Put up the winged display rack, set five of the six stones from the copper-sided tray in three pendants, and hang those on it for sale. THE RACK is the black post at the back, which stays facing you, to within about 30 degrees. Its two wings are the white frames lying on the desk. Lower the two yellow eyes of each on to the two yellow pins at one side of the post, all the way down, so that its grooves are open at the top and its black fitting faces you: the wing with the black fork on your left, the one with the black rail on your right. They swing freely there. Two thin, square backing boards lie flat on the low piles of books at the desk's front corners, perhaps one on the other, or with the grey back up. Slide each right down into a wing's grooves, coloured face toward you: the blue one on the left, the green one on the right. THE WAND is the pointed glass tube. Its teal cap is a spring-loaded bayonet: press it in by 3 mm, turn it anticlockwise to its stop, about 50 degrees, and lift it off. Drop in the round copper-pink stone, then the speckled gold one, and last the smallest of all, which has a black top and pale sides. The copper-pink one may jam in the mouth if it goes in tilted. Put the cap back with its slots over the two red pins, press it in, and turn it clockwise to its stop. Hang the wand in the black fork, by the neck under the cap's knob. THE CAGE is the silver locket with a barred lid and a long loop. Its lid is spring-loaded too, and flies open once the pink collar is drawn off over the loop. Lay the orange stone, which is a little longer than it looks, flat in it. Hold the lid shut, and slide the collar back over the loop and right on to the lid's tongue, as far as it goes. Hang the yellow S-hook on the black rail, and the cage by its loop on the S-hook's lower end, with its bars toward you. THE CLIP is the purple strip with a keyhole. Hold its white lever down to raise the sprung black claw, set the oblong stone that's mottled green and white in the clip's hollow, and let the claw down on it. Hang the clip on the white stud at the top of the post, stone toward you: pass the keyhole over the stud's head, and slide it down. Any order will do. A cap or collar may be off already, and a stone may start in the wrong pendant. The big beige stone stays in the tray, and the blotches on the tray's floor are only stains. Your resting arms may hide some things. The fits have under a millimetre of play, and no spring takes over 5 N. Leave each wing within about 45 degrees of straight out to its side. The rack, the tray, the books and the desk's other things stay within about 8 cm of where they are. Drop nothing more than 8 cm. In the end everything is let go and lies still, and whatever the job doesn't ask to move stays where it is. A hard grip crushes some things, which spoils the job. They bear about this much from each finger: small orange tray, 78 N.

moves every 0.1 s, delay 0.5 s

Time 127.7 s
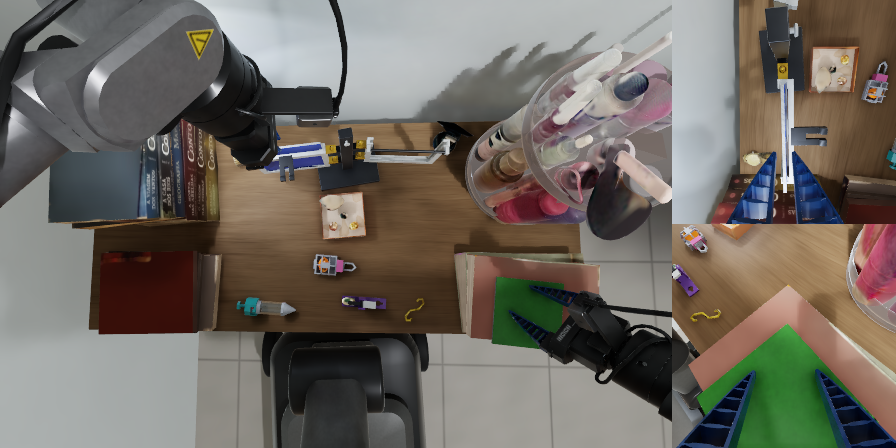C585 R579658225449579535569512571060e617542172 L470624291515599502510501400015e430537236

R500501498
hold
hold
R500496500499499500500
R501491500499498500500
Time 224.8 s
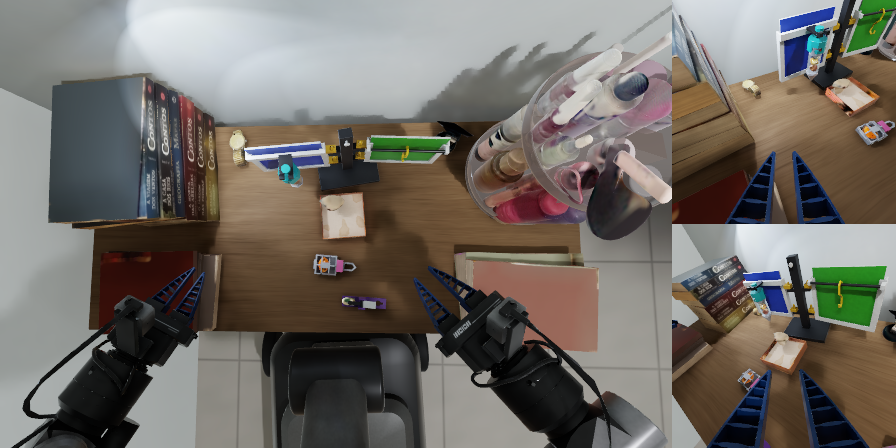C585 R527631240438538569579524557028e606569146 L432639240537550578590500457016e371553158

R507492506503508501500e494503493
R509494506503508501500e494503493
R511497505502509499500e494503493
R513500504501509498500e494503493
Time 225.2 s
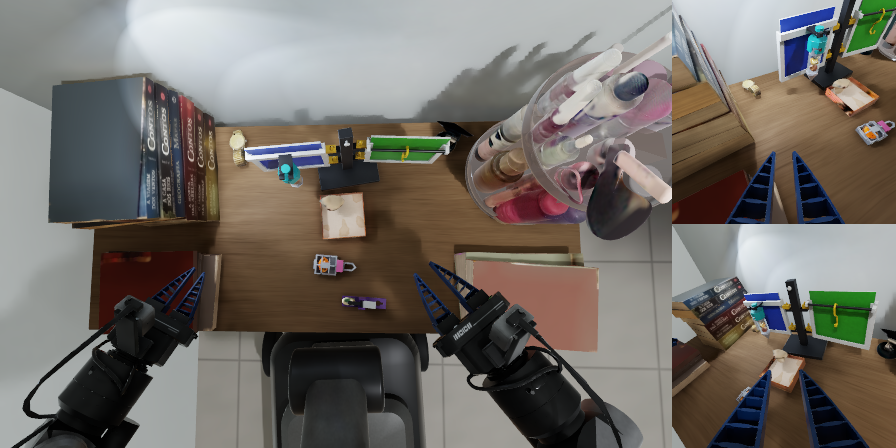C585 R527625242441530575581523554028e604571144 L432639240537550578590500457016e371553158

R513503503500509498500e493503493
R514506502499509497500e493503493
R514508500498508497500e493503493
R514510499497508496500e494502493
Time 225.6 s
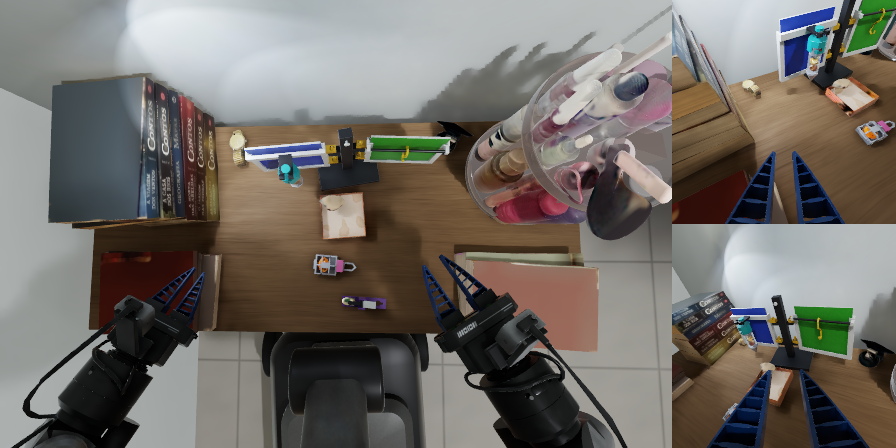C585 R530622245450525583587519546028e602572141 L432639240537550578590500457016e371553158

R514512497496508495500e494502494
R511513495495507496500e494502494
R510515493494506496500e494502494
R509516492493505496500e494501494
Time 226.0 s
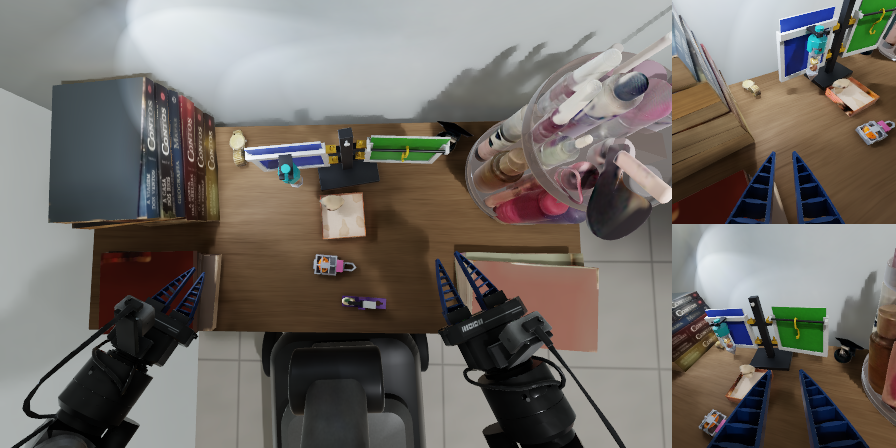C585 R536624247463528589593515535028e599573139 L432639240537550578590500457016e371553158

R508516491493504496500e494501494
R506515490493503496500e495501495
R505515489493502497500e495501495
R503514490494502498500e495501495
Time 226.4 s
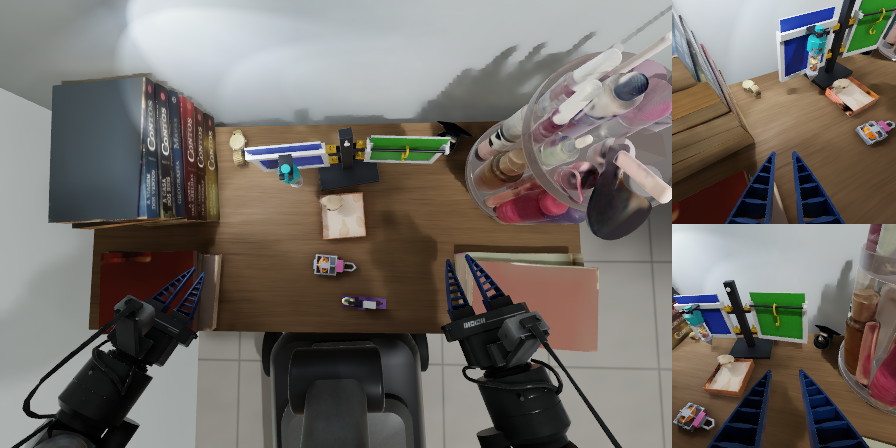C585 R541630246474536590597509524028e597575136 L432639240537550578590500457016e371553158

R503514490494502497500e496502496
R501513490494501497500e496501497
R500510491495500498500e497500497
R500508492496500499500e497500497
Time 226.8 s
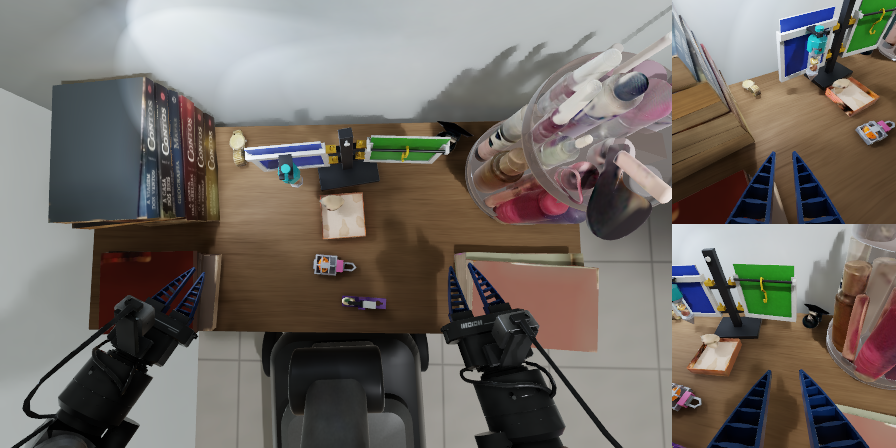C585 R544637242481546586598504519028e595575134 L432639240537550578590500457016e371553158

R501506493497501499500e498500498
R501504495498501499500e498500498
R500503497e499500499
Re500500500
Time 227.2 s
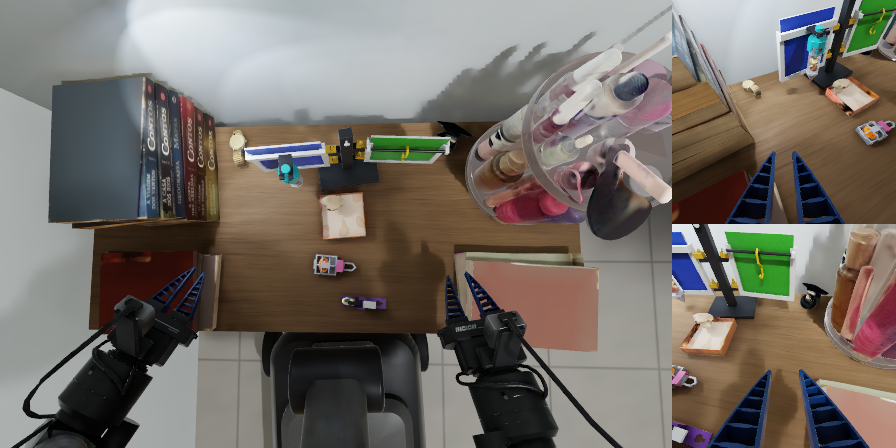C585 R545642238484555582598501518028e593576133 L432639240537550578590500457016e371553158

hold
hold
hold
hold
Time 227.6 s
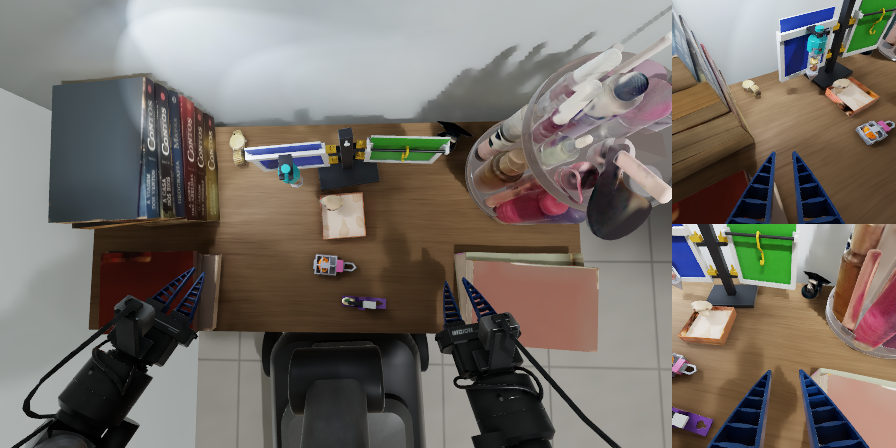C585 R545645235485558580598500519028e592576132 L432639240537550578590500457016e371553158

hold
hold
hold
R495503503495502507507
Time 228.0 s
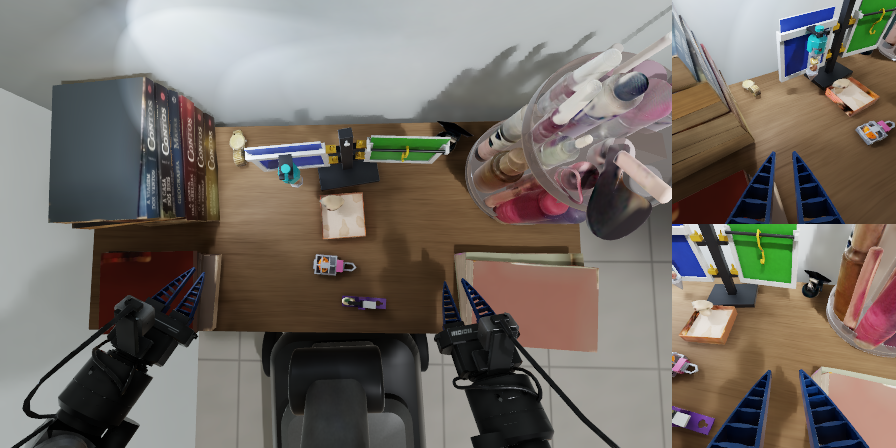C585 R544645235485558580598500518028e592576132 L432639240537550578590500457016e371553158

R489505506490505514507
R479505513486508522515
R473508515482510528512
R470507518482513527514
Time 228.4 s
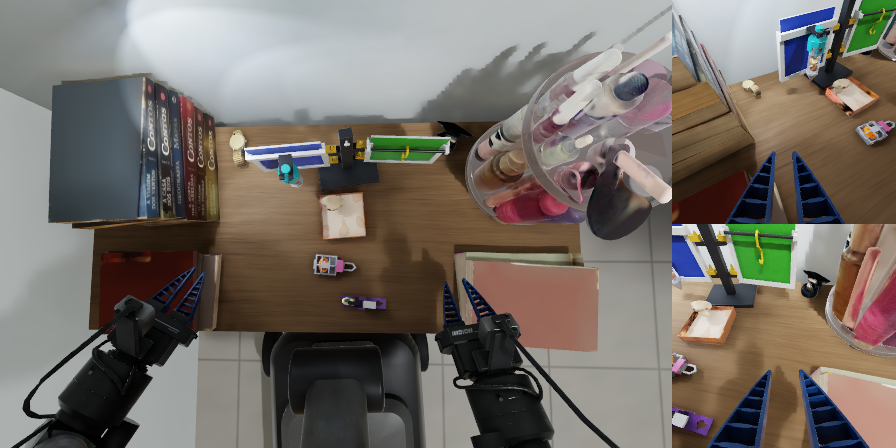C585 R545645235485558580598500518028e593576133 L432639240537550578590500457016e371553158

R471509519482517524509
R466509518482521521505
R465509517482523517500
R460508515481525515500
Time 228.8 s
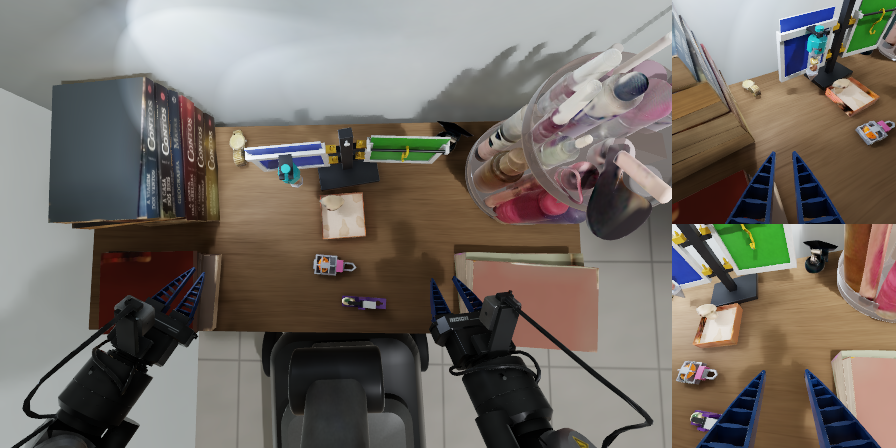C585 R539649236477568569596528505042e597580142 L432639240537550578590500457016e371553158

R460509513480527514500
R457508510478527514500
R458508507477526513500
R459506505477526513500
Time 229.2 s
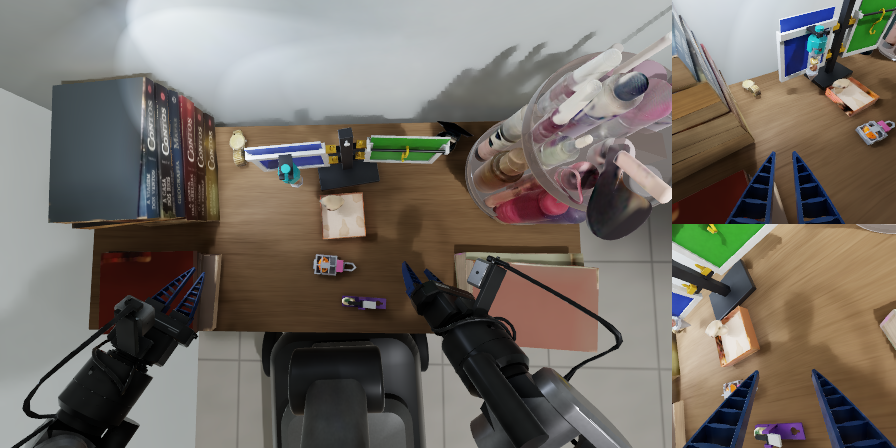C585 R527655241471578555579553467053e592591156 L432639240537550578590500457016e371553158

R459506500475525513500
R460505496474524513500e468503535
R460504495474524513500e477499533
R472504497481517509500
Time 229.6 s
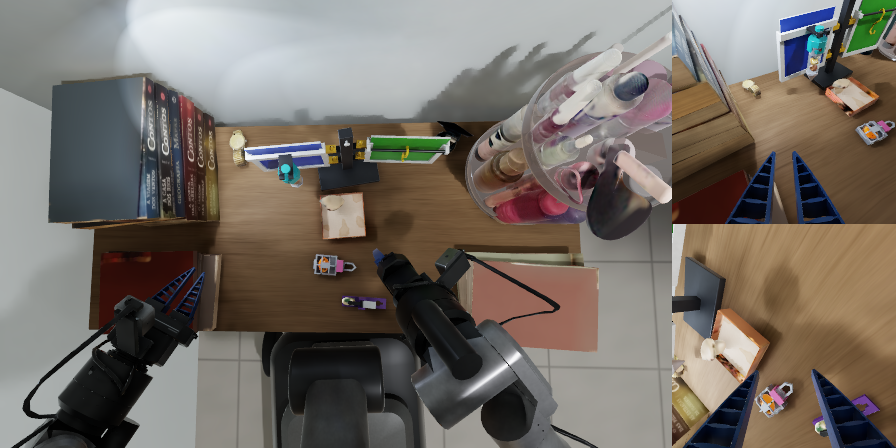C585 R512660244475589538547546425053e570607166 L432639240537550578590500457016e371553158

R478502498486512507500
R490501499493507504500e499499510
R495499501498502502500e506499507
R501500501
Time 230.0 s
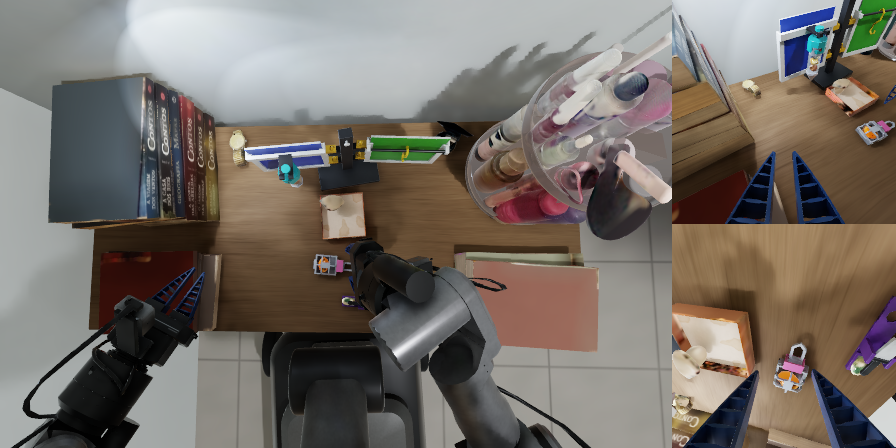C585 R496663241468594513508517402053e552611177 L432639240537550578590500457016e371553158

hold
hold
hold
R496508501
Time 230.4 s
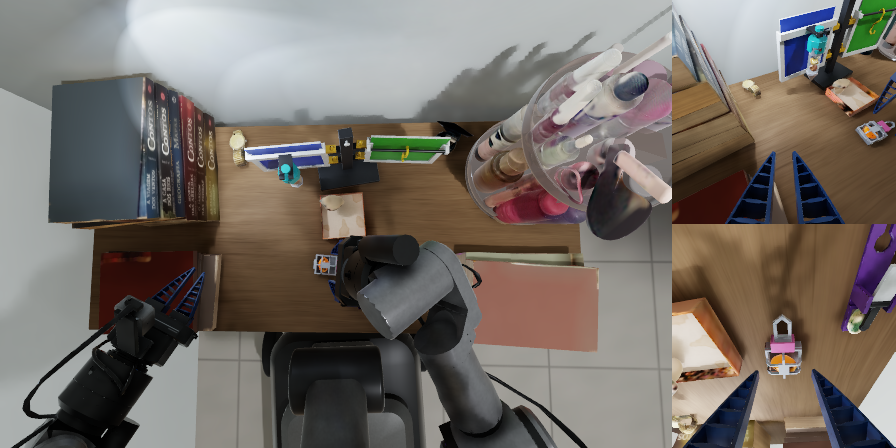C585 R489664240462592503492499400053e547610183 L432639240537550578590500457016e371553158

R492517501
R490520500
R491519500e511498510
R494513500e517497513
R500508500
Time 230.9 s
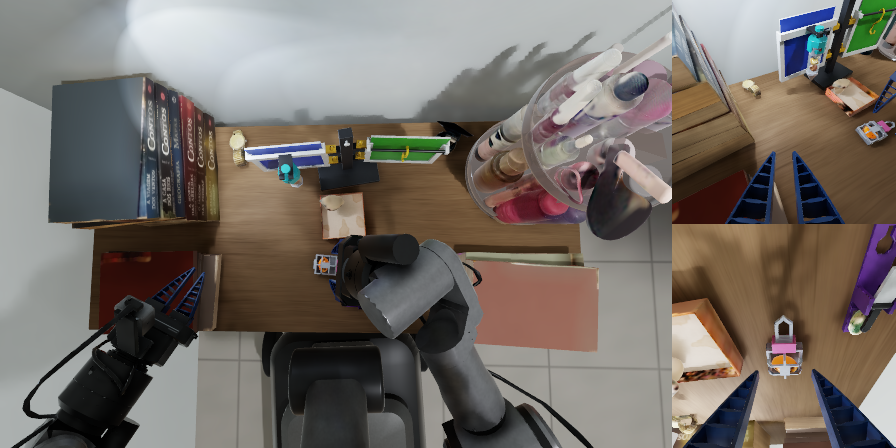C585 R489665240462592503492500400053e548610183 L432639240537550578590500457016e371553158

R499502501501500499460
R499501500500500499460e512497510
R499500500500500500460e512497510
R501500502501499500460
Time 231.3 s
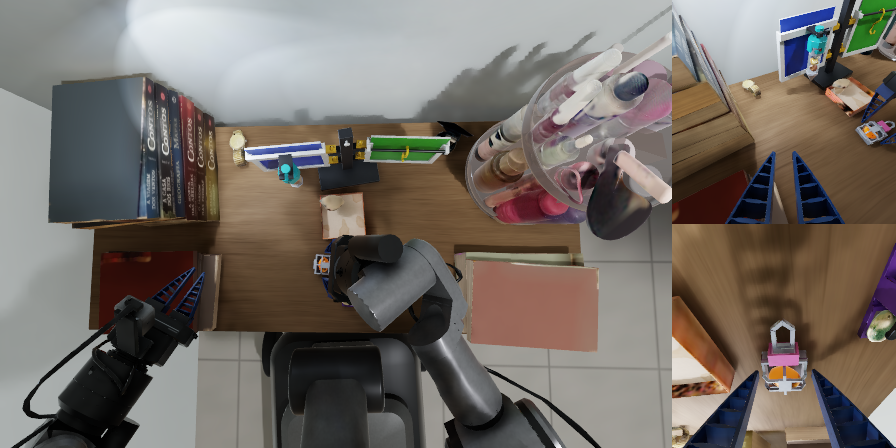C585 R485672240461592502492499400053e549610185 L432639240537550578590500457016e371553158

R500500501501500500460
hold
hold
hold
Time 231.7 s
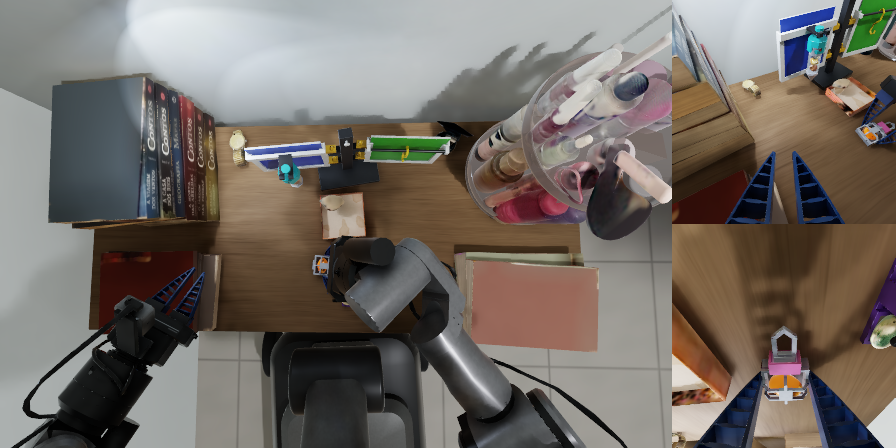C585 R485673240462593502492499400042e553609188 L432639240537550578590500457016e371553158

hold
hold
R500492500
R500483500
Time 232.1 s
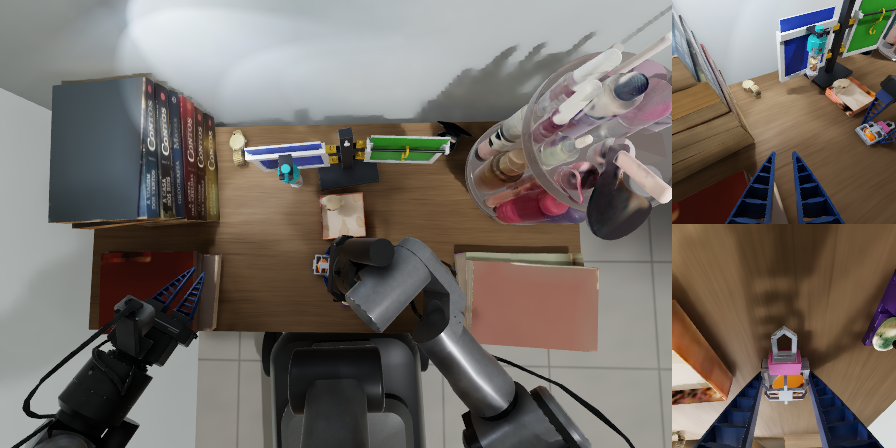C585 R485673240462593503492500400042e554609189 L432639240537550578590500457016e371553158

R499472501
R499464502e513493518
R501464505502498499490e517490525
R505468507505494495490
R513479515512486488490
R520489523518479481490
R527497528521475476490e511478539
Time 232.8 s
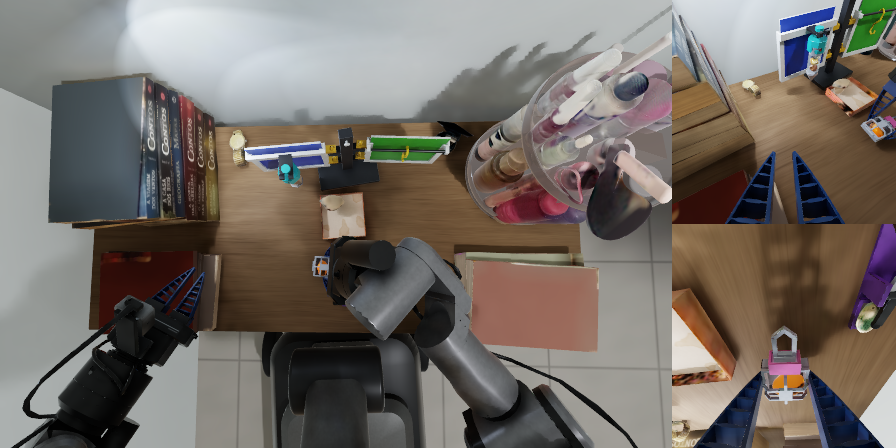C585 R485666240462593503491499400042e555608191 L432639240537550578590500457016e371553158

R527498529522473474490e512476537
R530498531524473473490
R528498529523473474490
R528499528522473474490
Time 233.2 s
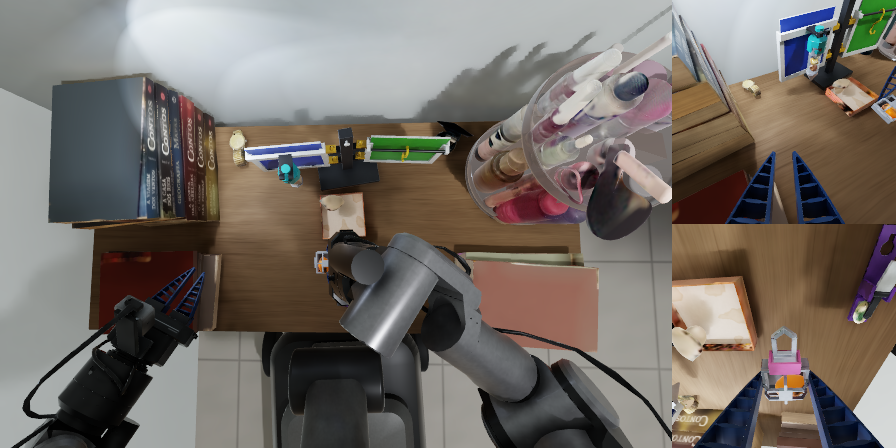C585 R489656244473596509506511401042e559604201 L432639240537550578590500457016e371553158

R528499529523473473490
R528499529523473473490
R529500528522473473490
R530500528522473473490
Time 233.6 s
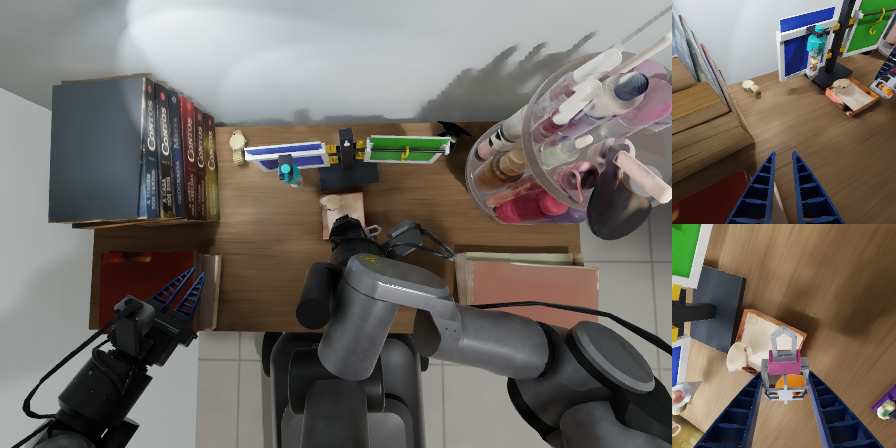C585 R501655256500593536549532419042e563596213 L432639240537550578590500457016e371553158

R530501528522474473490
R524504525516481479490
R518507523511487485490
R508508524506493493490e502501498
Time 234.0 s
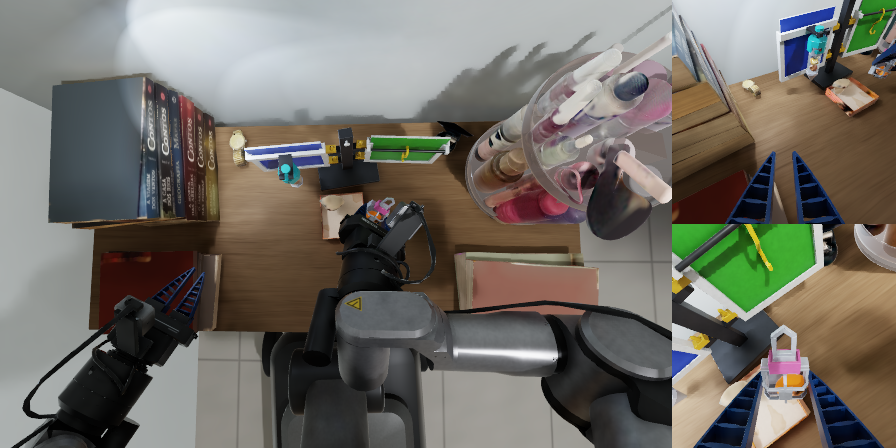C585 R512655269511573568586528457042e567591217 L432639240537550578590500457016e371553158

R506512522502498497490e497504498
R502506513
R500501504
R499499501
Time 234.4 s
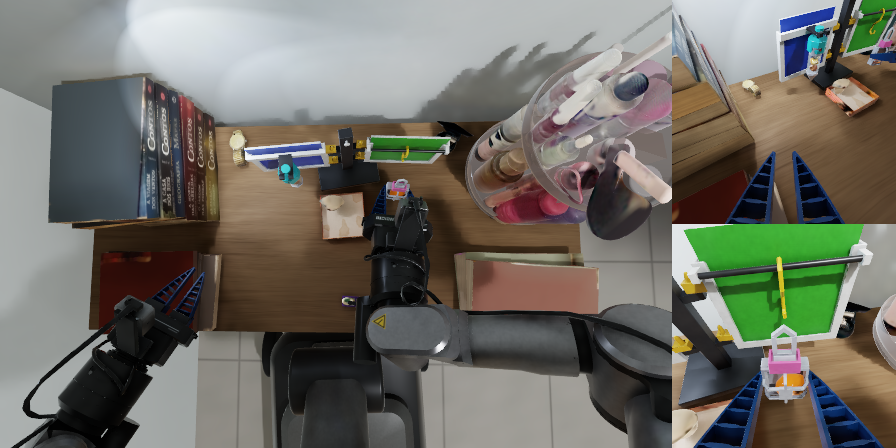C585 R521656280505548587600505492042e573588218 L432639240537550578590500457016e371553158

hold
R499498501
hold
hold
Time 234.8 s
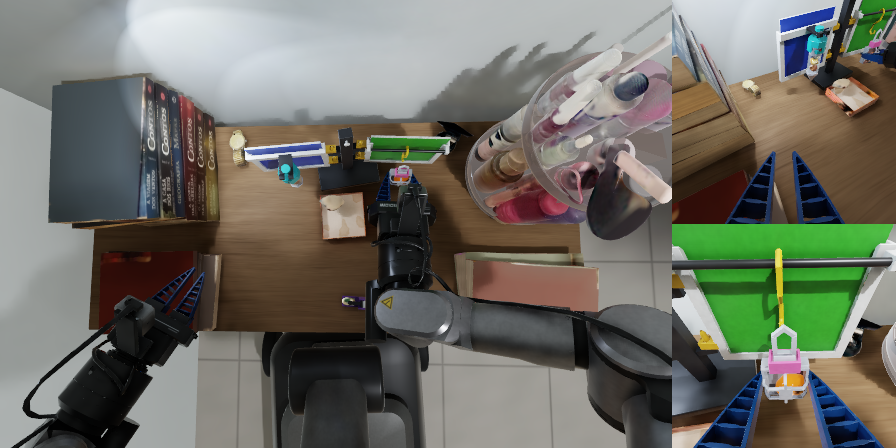C585 R523659287503545589600500496042e573588218 L432639240537550578590500457016e371553158

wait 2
R500500503
R500499505500500501490
R500499505
R501499506
R502500506
R501500505
R501501505
R500501505
